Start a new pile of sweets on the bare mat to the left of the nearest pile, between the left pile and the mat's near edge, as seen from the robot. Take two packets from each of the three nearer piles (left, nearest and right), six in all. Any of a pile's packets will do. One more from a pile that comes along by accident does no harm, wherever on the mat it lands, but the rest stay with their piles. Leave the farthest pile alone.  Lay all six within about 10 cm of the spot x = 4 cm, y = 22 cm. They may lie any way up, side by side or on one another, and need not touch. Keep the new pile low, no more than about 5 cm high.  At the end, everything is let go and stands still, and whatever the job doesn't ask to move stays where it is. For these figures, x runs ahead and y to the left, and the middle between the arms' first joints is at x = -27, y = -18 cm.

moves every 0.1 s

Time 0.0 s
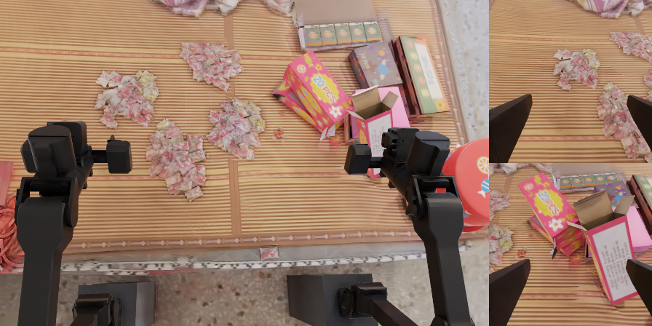C572 R596694323496568573600501504087 L443688317499567574600500502087

L499508508498502501500
L497516516496504501500
L493531531492507502490
L492541543490511503490
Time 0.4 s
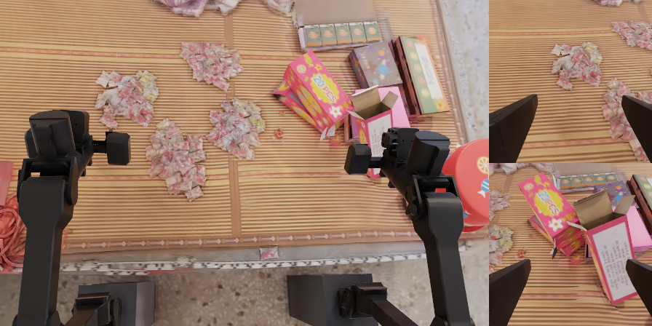C572 R596694323496568573600501504087 L441697326502573568600502495076

L491548549487514504491
L491549550485516505493
L491550548484517505487
L491553546483518505495
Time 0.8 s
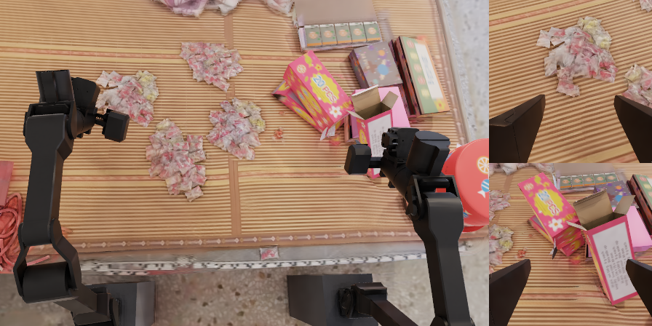C572 R596694323496568573600501504087 L437717345511586549596504472056

L493556539483518505490
L494557534484517505500
L495552523486515504495
L497545514488513504505
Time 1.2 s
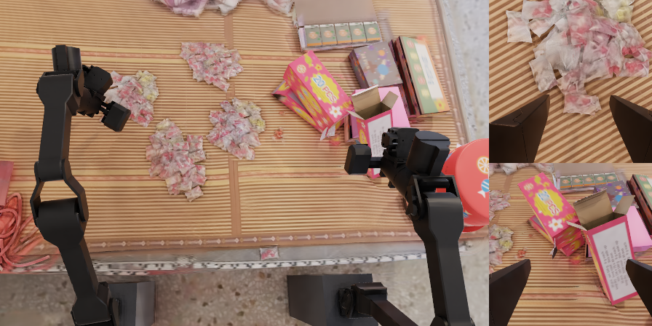C572 R596694323496568573600501504087 L435739357515595526587500450052

L498531506491509503500
L499522503494506502500
L500509501497503501500
L500502501
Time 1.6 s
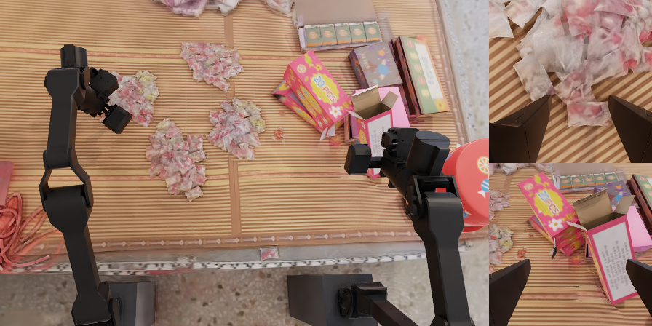C572 R596694323496568573600501504087 L434747358515597517583497444051

hold
hold
hold
L500500498
L500500496
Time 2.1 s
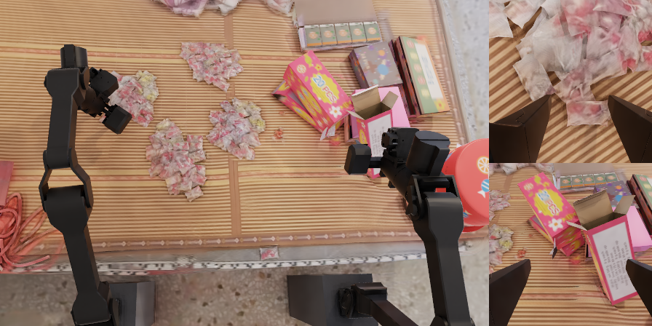C572 R596694323496568573600501504087 L434747357515597517583497444051

L502500496
L502500496
L501499496
L502500495
